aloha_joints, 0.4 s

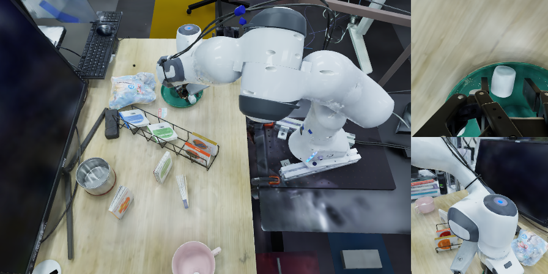R joints 38 47 -59 -131 69 137 -18, 449 -226 37, 1 1 -100, 82 57 1, 46. Camera 367 506 972, 2 -50 -87, -100 -3 0
[0.665, 0.823, -1.038, -2.281, 1.199, 2.394, -0.308, 0.53]

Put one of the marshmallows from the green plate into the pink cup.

[0.634, 0.860, -1.000, -2.257, 1.226, 2.406, -0.321, 0.53]
